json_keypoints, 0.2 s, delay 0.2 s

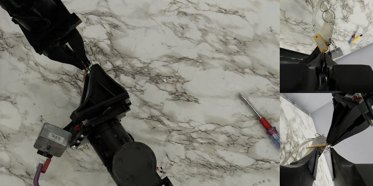R 352 169 181, 56 82 10, 31 -32 90, 23. L 368 194 203, 13 -30 -94, 80 -52 28, 2. Camera 134 -4 755, 36 14 -92, 37 -93 0
{"right": {"points": [284.5, 70.4, 168.8, 345.0, 176.0, 161.6, 358.3, 162.2, 200.2]}, "left": {"points": [352.2, 229.9, 316.7, 376.9, 187.8, 206.5, 359.3, 199.3, 200.4]}}

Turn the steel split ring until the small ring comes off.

{"right": {"points": [283.4, 67.3, 167.5, 341.7, 173.5, 165.1, 352.6, 163.0, 194.6]}, "left": {"points": [351.7, 229.0, 317.3, 375.7, 186.4, 207.2, 359.6, 196.8, 201.5]}}
